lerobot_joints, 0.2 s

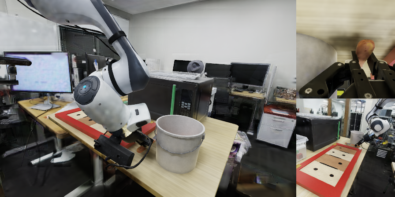R joints -27 18 -5 -135 118 156 -140, 482 -288 28, 66 -3 -75, 4 100 -1, 23. Camera 74 -554 354, 81 52 -27, 55 -83 5
{"j1.pos": -26.9, "j2.pos": 17.6, "j3.pos": -5.4, "j4.pos": -135.2, "j5.pos": 117.6, "j6.pos": 155.5, "j7.pos": -139.7, "grip.pos": 26}

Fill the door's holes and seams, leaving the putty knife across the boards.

{"j1.pos": -26.9, "j2.pos": 13.9, "j3.pos": -5.1, "j4.pos": -137.7, "j5.pos": 114.5, "j6.pos": 157.1, "j7.pos": -136.1, "grip.pos": 0}
